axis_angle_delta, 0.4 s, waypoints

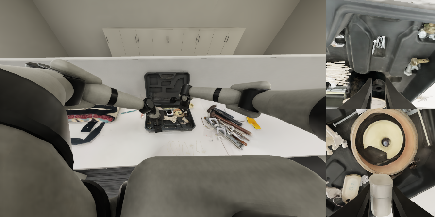R 567 -106 82, 16 -7 -98, 90 -40 18, 23. L 483 107 75, 36 5 -93, -16 99 0, 14. Base. Camera 66 61 607, 71 -1 -71, -1 -100 0

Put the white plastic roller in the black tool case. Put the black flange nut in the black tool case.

right position: 3.1 2.3 -0.5; rotation: -0.27 -0.96 -0.03 0.8; gripper: 0.0
left position: 0.8 1.1 -2.1; rotation: 0.57 0.21 0.80 0.4; gripper: 0.0
base: 0.0 0.0 0.0
